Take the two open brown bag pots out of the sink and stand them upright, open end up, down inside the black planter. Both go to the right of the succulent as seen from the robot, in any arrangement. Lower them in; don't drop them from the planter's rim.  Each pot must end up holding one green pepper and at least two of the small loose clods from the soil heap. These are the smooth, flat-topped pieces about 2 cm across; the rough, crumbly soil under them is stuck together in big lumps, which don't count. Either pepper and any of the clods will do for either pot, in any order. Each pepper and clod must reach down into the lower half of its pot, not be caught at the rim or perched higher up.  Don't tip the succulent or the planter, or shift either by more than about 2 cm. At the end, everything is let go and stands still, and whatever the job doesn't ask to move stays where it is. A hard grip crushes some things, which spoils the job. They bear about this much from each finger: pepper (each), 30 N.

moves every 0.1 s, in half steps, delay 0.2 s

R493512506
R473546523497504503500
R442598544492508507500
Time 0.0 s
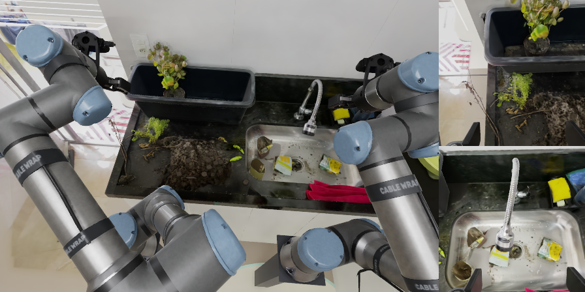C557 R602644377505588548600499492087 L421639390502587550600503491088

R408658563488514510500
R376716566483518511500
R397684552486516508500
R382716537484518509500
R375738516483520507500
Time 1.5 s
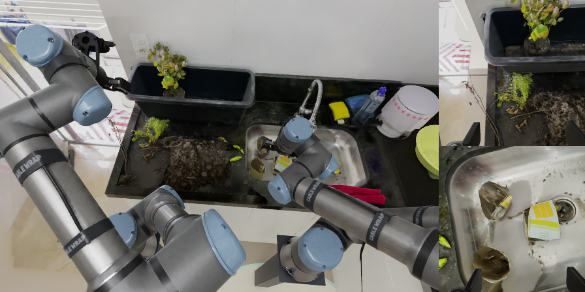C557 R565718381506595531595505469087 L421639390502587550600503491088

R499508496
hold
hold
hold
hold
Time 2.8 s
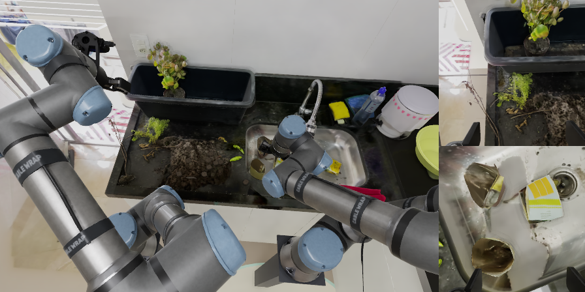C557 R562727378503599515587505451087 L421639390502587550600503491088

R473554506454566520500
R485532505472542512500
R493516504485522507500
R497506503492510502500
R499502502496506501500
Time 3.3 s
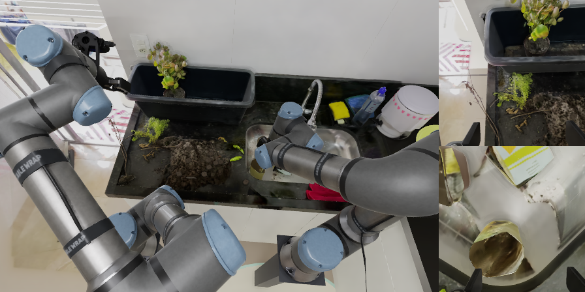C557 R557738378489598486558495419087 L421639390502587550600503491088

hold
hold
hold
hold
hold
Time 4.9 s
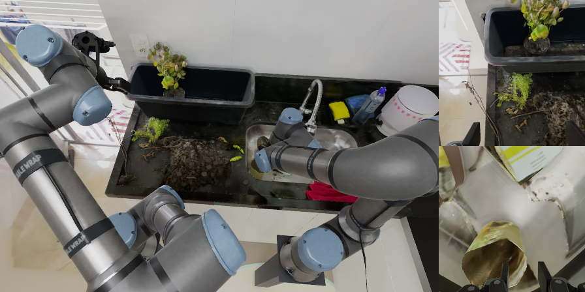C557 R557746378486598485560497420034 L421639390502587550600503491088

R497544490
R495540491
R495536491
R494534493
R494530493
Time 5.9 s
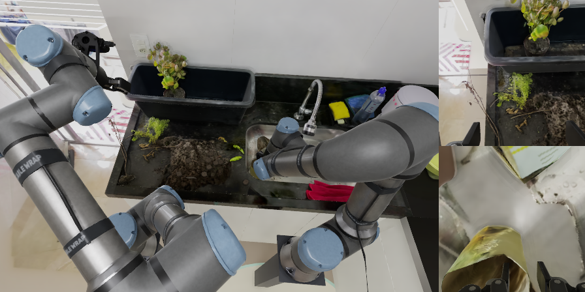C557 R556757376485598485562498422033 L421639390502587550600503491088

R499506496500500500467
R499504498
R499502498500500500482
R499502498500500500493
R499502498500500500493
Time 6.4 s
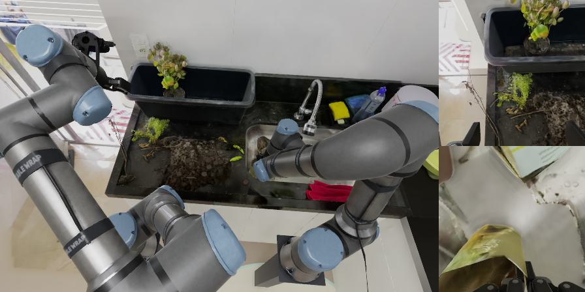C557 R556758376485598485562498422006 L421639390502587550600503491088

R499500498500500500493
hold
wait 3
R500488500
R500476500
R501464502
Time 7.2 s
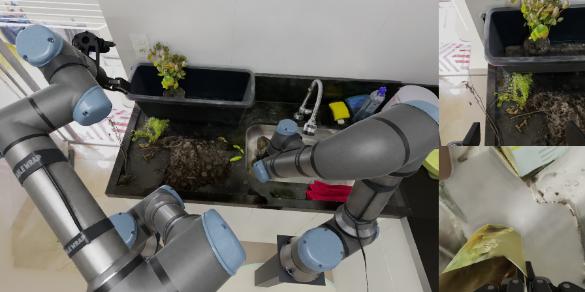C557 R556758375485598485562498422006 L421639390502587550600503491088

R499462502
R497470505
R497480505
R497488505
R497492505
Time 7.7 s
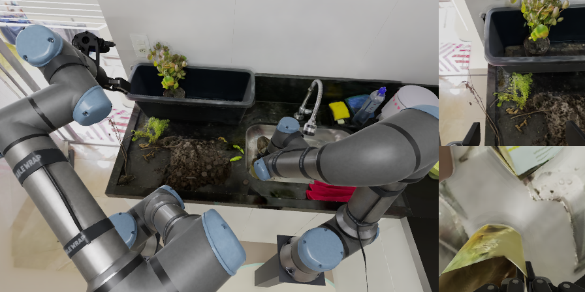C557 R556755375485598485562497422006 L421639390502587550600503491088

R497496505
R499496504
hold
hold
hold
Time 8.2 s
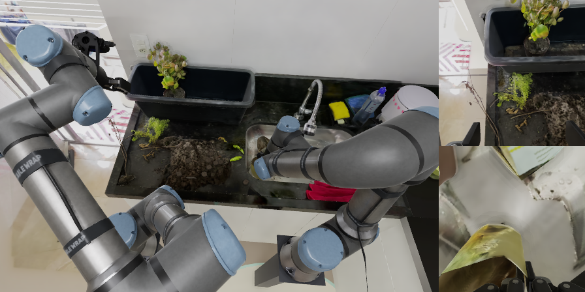C557 R555753375485598485562498422006 L421639390502587550600503491088

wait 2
R498494501
R495472506
R488440510
R483400511
R479360508
R480324502
R482300489
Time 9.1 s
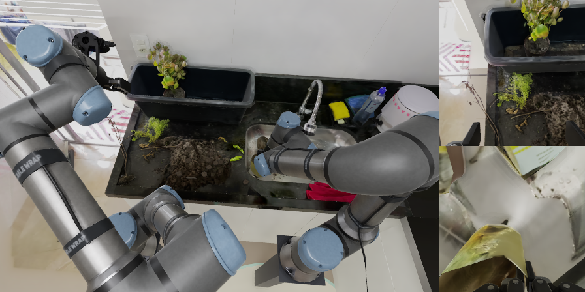C557 R554747377485598485562498422006 L421639390502587550600503491088

R490286474
R498286459
R506300450501498498493
R511328447
R512370455
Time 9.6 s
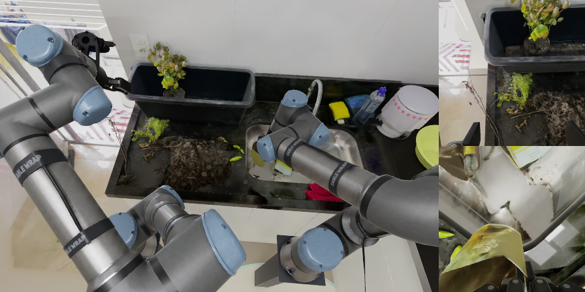C557 R552718375485598485562498422006 L421639390502587550600503491088

R509414466
R506450479
R503474489
R500488494
R499494498
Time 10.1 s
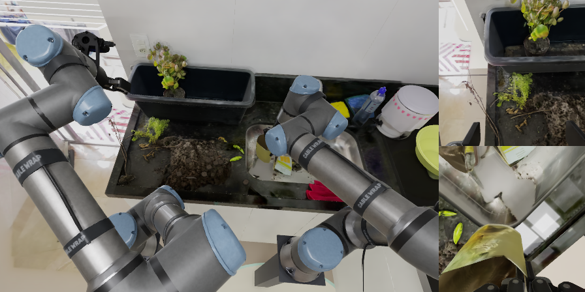C557 R554700369486598486563498422006 L421639390502587550600503491088

R499498498
hold
hold
R498496507
R489482526500496500493
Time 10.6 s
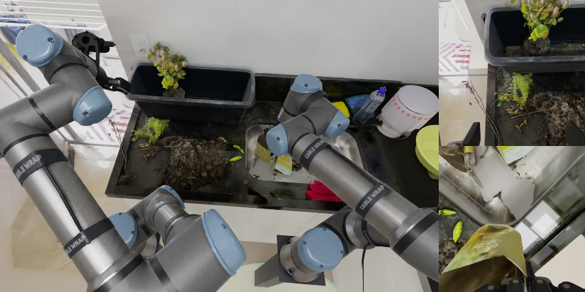C557 R554699369486598486563498422006 L421639390502587550600503491088

R477460557502492501493
R463438592502486499493
R449416628504482499493
R437402659506478498493
R430392684506474498493
R426392700506472498493
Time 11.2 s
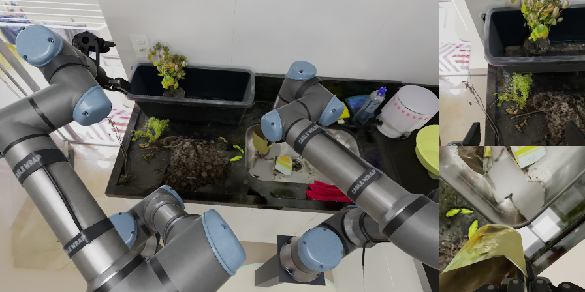C557 R549691378487598486567499426006 L421639390502587550600503491088

R425398708506470498493
R428408707506468498493
R432422698506468498493
R440436683506470498493
R449452659505474496493
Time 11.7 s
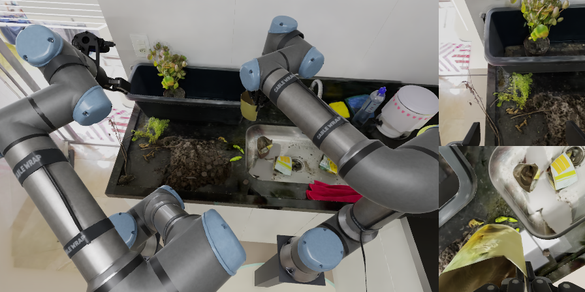C557 R538675407489599488577500436006 L421639390502587550600503491088

R462466630503478497493
R472480596501484498493
R485490563502490499493
R492496536
R497500520
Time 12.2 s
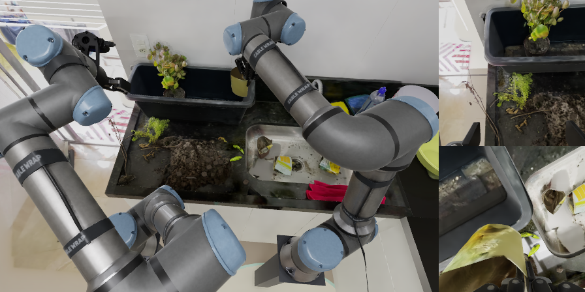C557 R531667430492599489585501447006 L421639390502587550600503491088

R501502510
R502504506
R503504503
R503504503
R501504502
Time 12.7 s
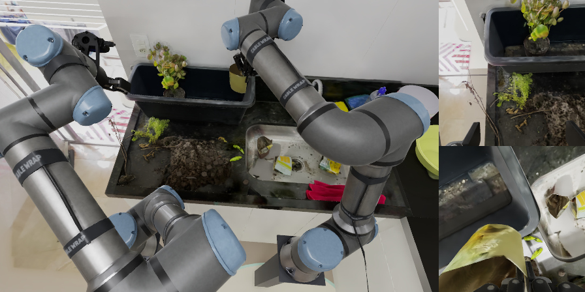C557 R530667433492599490586501448006 L421639390502587550600503491088

hold
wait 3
R482530516499492498493
R434610551503472495493
R372714588504446493493
R380698582504450493493
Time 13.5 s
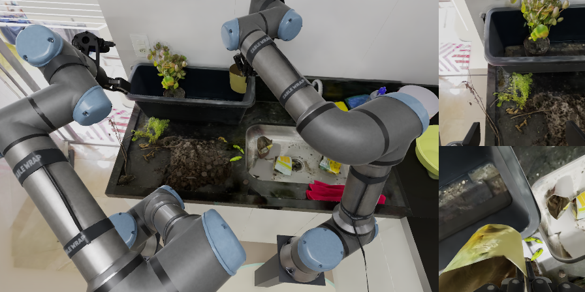C557 R529668434492599489586501449006 L421639390502587550600503491088

R345772588505434490494
R382712560504450493493
R370744554504442493494
R404682535503458495493
R416666525503460495494
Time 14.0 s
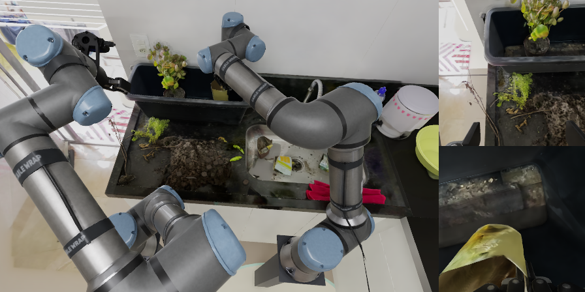C557 R511700446499600491596498474006 L421639390502587550600503491088

R444614515501474496494
R464574506501482498494
R480542502501490498493
R489520499
R494510500
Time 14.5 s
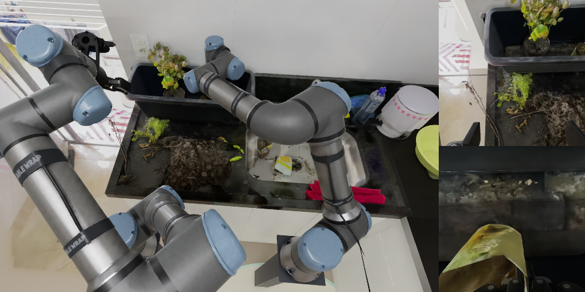C557 R500722450503600492600496491006 L421639390502587550600503491088

R496504499
hold
hold
hold
hold
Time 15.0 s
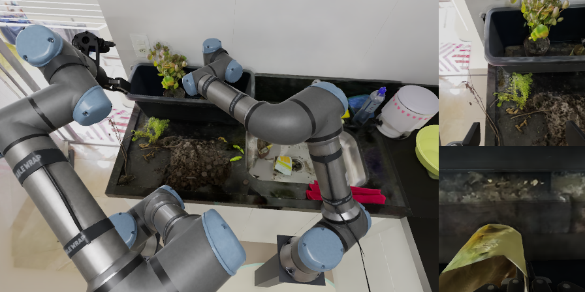C557 R499724450504600492600496493006 L421639390502587550600503491088

hold
R502502499
R502506499
R502508499
R502512499
R500510500500500500526
R500508500500500500526
R500506500500500500526
R500504500500500500526
R502502499500500500515
hold
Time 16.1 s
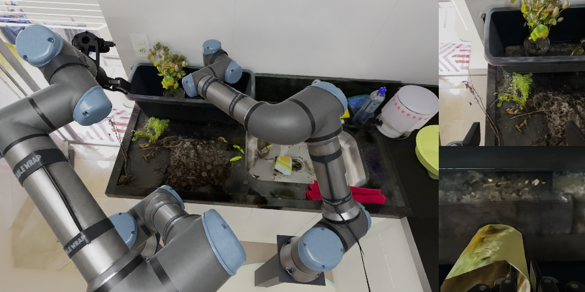C557 R499725450504600493600496493025 L421639390502587550600503491088

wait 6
R501486502
R499474502
R499464502
R499452504
R499450504
R499448502
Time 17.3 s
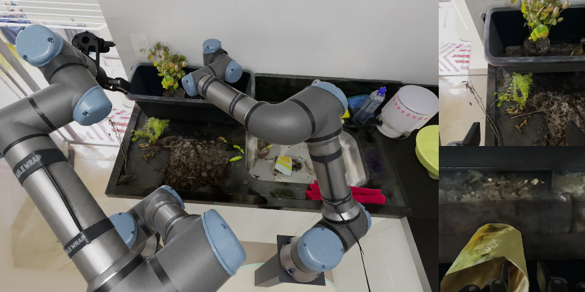C557 R499724450504600492600496493033 L421639390502587550600503491088

R499446502
R499448502
R499458502
R499470502
R501482502
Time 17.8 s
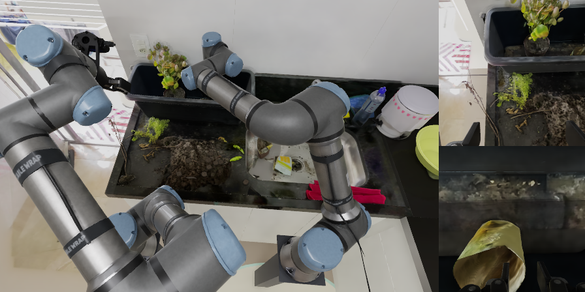C557 R499717450504600492600496493033 L421639390502587550600503491088

R501488502
R501492502
R501494502
hold
hold
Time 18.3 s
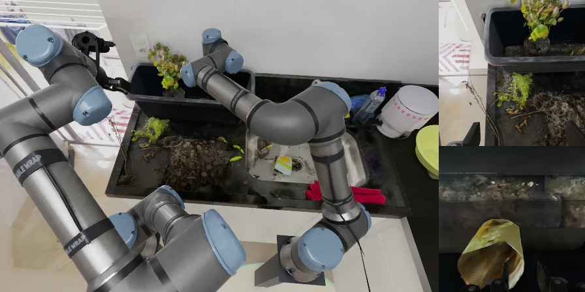C557 R499714450504600492600496493033 L421639390502587550600503491088

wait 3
R511494497
R545468491502502506500
R596432478503502510500
R653396459507504517500
R707366432511504522500
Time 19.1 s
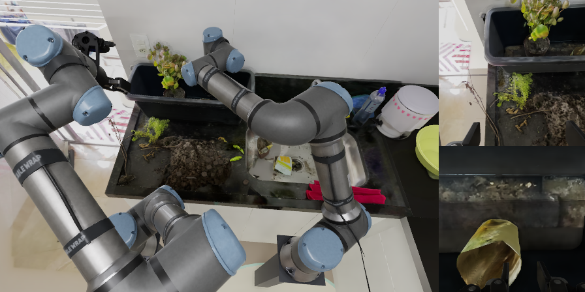C557 R501712450503600493600496493033 L421639390502587550600503491088

R674390440510504518500
R700384415512504519500
R717386387515504521500
R674412404513504515500
R687414379515504516500
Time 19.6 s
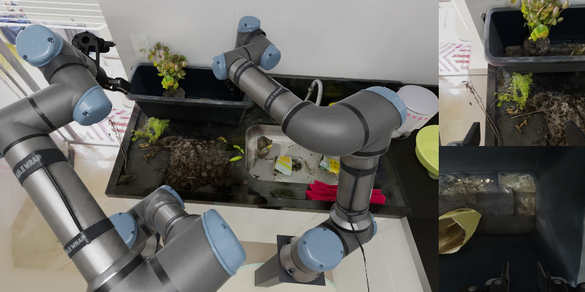C557 R527695442494600498599506491033 L421639390502587550600503491088

R685424363518504518500
R682436349520504517500
R665448353519502515500
R625466379514502512500
R582482417509502508500
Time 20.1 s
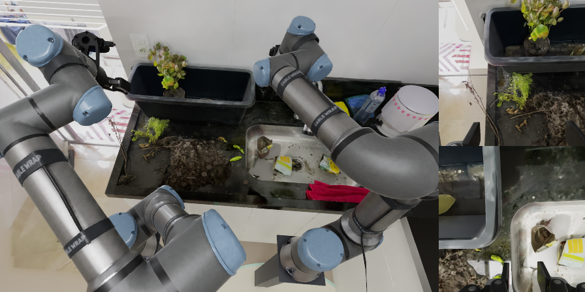C557 R555681424485599506598516490033 L421639390502587550600503491088

R546492451506500505500
R523498472
R511500486
R504502493
R501502498
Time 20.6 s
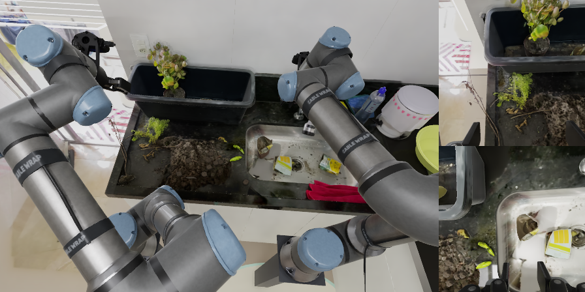C557 R568677412481597512597520490033 L421639390502587550600503491088

hold
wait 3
R494520508
R480570525497498497500
R463644544491494492500
R444724556488492489500
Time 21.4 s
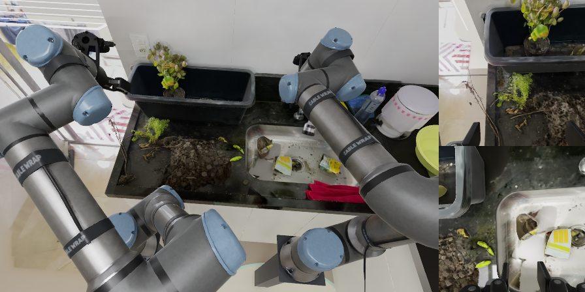C557 R568678412480597512597521491033 L421639390502587550600503491088

R452698548491492490500
R443746540488490489500
R444774523488488487500
R455724511490490488500
R457738496490490486500
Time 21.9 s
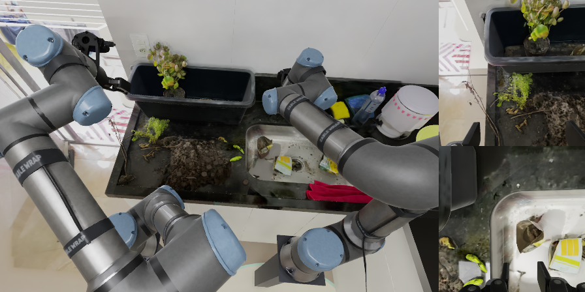C557 R562705419484599507598516493033 L421639390502587550600503491088

R466720483490490488500
R473686479493492490500
R482634482496494493500
R490582486496496495500
R493544492
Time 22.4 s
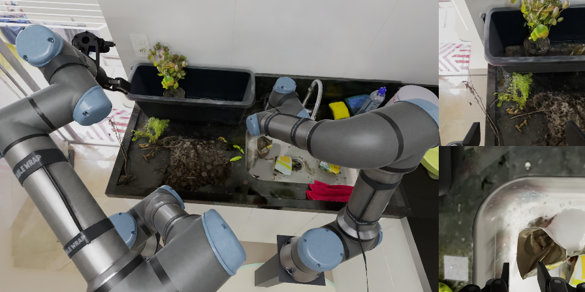C557 R556739419490599501599510498033 L421639390502587550600503491088

R496522495
R498512499
R499506498
hold
hold
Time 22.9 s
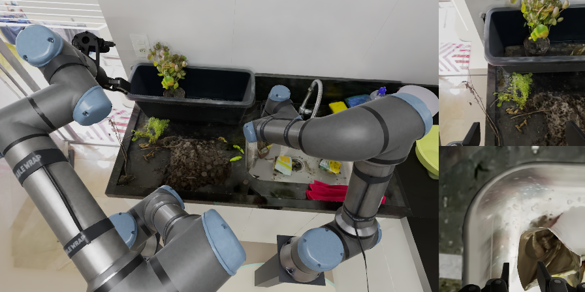C557 R555747418492600500600508499033 L421639390502587550600503491088

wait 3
R496528501500496500500
R494580500500486500500
R491606498500482500500
R493594498500484500500
R495568497500488500500
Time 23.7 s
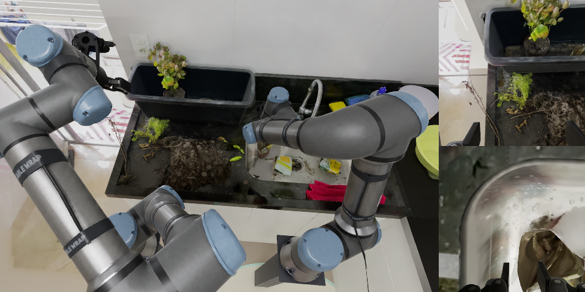C557 R554751417492600500600508501033 L421639390502587550600503491088

R498540499500492500500
R498520499
R498510501
R498504501
hold
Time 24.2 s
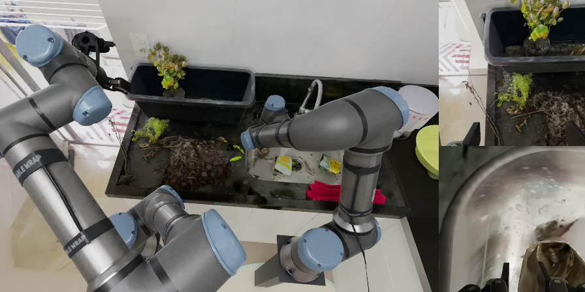C557 R554761417492600499599508507033 L421639390502587550600503491088

hold
R500498500501500502467
R500498500501500502467
R500498500501500502467
hold
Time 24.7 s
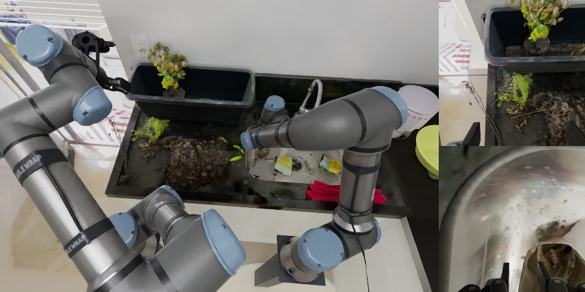C557 R553761417492600499599508508033 L421639390502587550600503491088

R502498499500502500482
R502498499500502500490
R502498499500502500490
R502500499500500500490
R500500500
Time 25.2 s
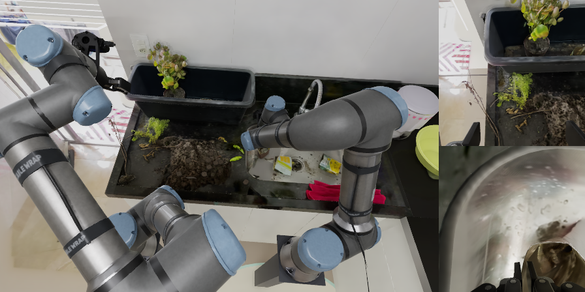C557 R553761417491600499599509508010 L421639390502587550600503491088

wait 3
R500488500
R500476500
R501464502
R499464502
R499472502
R499482502
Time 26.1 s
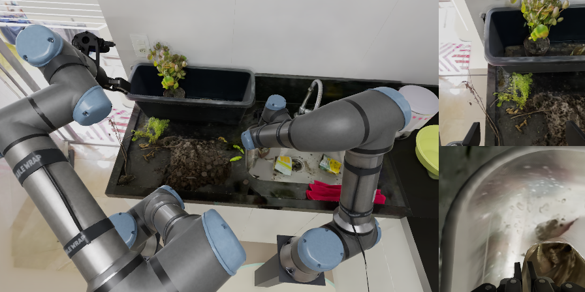C557 R554759417491600499599509508010 L421639390502587550600503491088

R499490502
R499494502
hold
hold
hold
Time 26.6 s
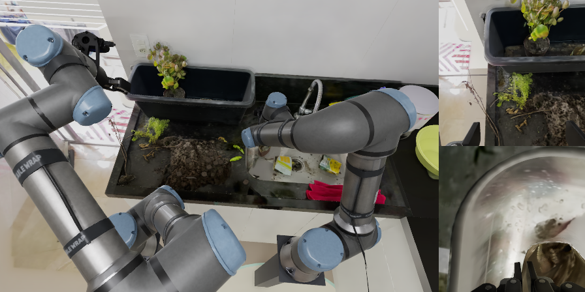C557 R554756417491600499599509508010 L421639390502587550600503491088

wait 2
R507482502501502498490
R527430507503506495490
R554358507503512491490
R583286498505516488490
R574314497505514490490
R590286479505516488490
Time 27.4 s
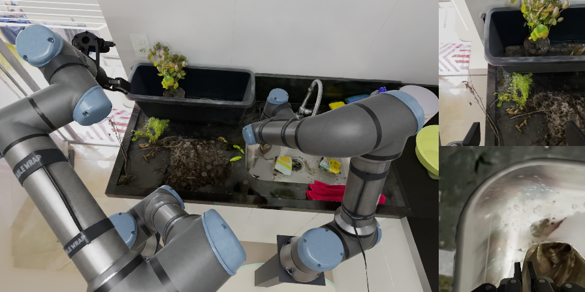C557 R556749418493600500600507506010 L421639390502587550600503491088

R592292466505514488490
R585318462505512490490
R563366467504510493490
R541416477503506495490
R523456487
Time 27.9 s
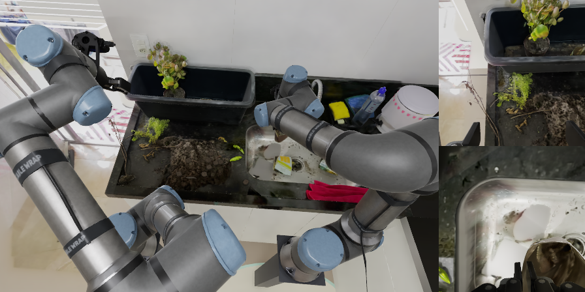C557 R568718415499600503600501498009 L421639390502587550600503491088

R512478492
R507490496
R504496499
hold
hold
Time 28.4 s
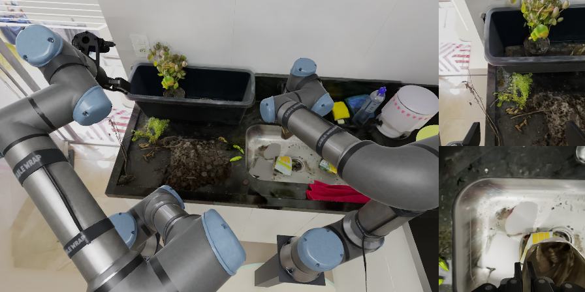C557 R572710413501600504600500496009 L421639390502587550600503491088

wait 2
R493494506
R475474522499500502491
R451446544499500504491
R418410566498500509491
R388376586498500513491
R364344595498500515491
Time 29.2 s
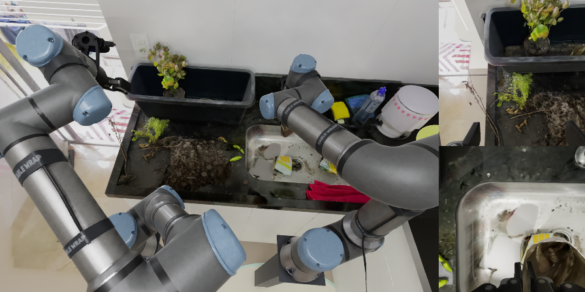C557 R570707416500600504600500496009 L421639390502587550600503491088

R347320596497498518491
R378356572498498513491
R373348563496498514491
R374346552496498514491
R369338543496498516491
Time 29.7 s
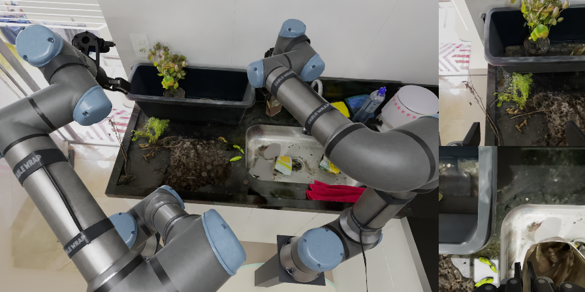C557 R552684429493600503600507496009 L421639390502587550600503491088

R374342533496500516491
R390362523496500514491
R416394513497500509491
R443432506498500507491
R467462502
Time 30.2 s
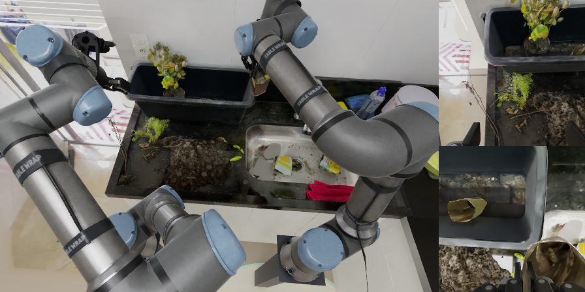C557 R534661435485599502599515496009 L421639390502587550600503491088

R481482499
R489492499
R494498500
R494500500
R496502499
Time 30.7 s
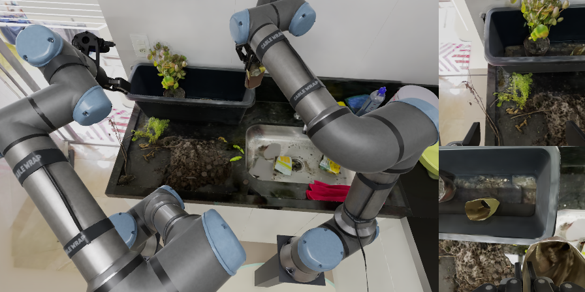C557 R529655436483599501598517496009 L421639390502587550600503491088

R496502499
hold
hold
hold
hold
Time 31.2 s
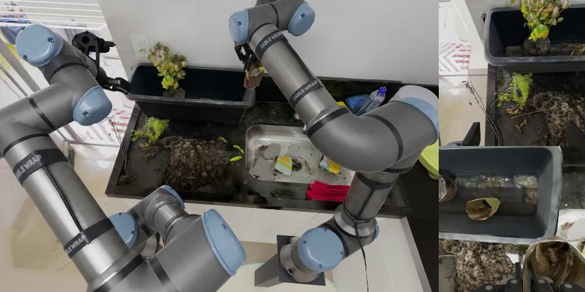C557 R528655436483599501598517496009 L421639390502587550600503491088

R491530517
R465606556499504496491
R433712604498506492491
R438698594498506492491
R419780614498510488491
R439720583500508492491
R432780585499510490491
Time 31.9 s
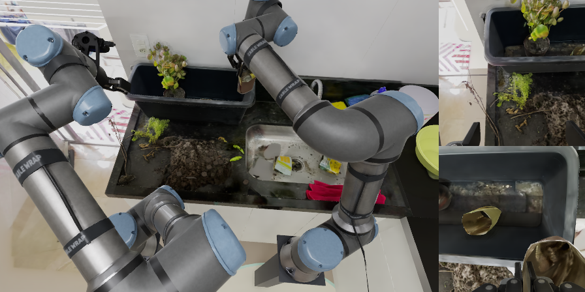C557 R522672445485599501599515494009 L421639390502587550600503491088

R451716559500506492491
R451744552500508492491
R460714539500506492491
R473662527500504494491
R484608515
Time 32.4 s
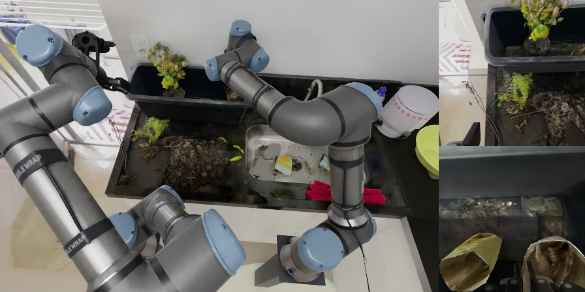C557 R513709457490599501599510490009 L421639390502587550600503491088

R492560507
R497530503
R499514502
R500508500
hold
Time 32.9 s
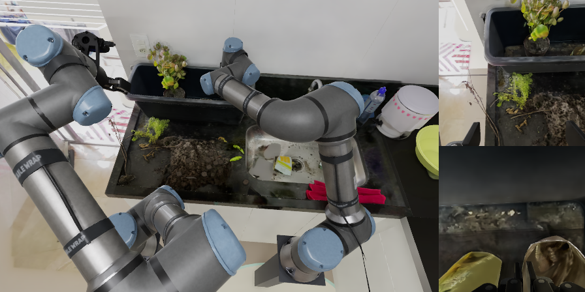C557 R510725459492600501599508489009 L421639390502587550600503491088

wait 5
R500500500
R500504500
R500506500
R500510500
R501508502500500500524
R501508502500500500524
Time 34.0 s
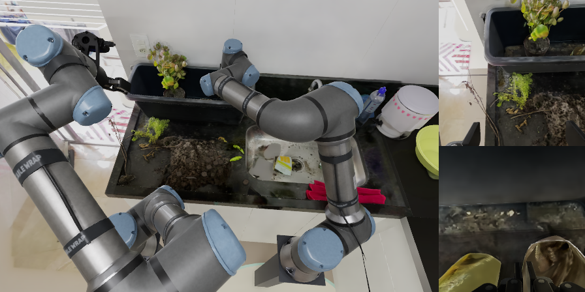C557 R510726459492600501599508489009 L421639390502587550600503491088

R500506500500500500524
R500504500500500500525
R500504500500500500513
hold
hold
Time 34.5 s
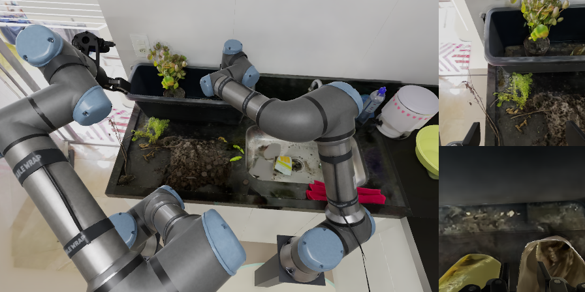C557 R510727459492600501599508489033 L421639390502587550600503491088

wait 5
R500488500
R502476499
R502464499
R502452501
R501444502
R502442501
